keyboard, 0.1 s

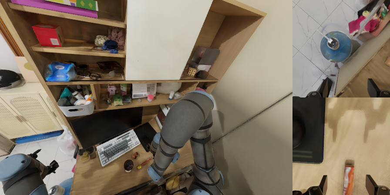R 186 897 345, 0 100 3, 63 2 -77, 63. L -439 749 134, -16 98 8, 47 0 88, 65. Camera 971, 10 61 79, 99 -15 0

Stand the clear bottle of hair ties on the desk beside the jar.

R> a18 r29 w23 i4 q4 L> x1
